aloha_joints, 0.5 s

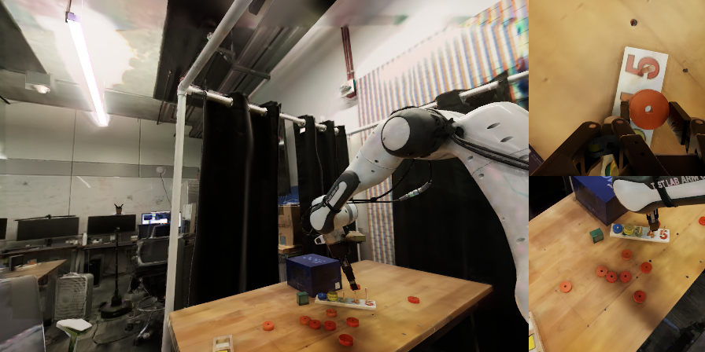R joints -6 19 -1 -109 -15 118 -52, 571 -127 73, -18 -22 -96, -80 61 1, 36. Camera -84 503 379, 90 -40 14, -40 -92 -5
[-0.108, 0.336, -0.024, -1.897, -0.268, 2.065, -0.906, 0.43]

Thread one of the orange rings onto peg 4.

[-0.107, 0.352, -0.024, -1.885, -0.269, 2.071, -0.902, 0.00]
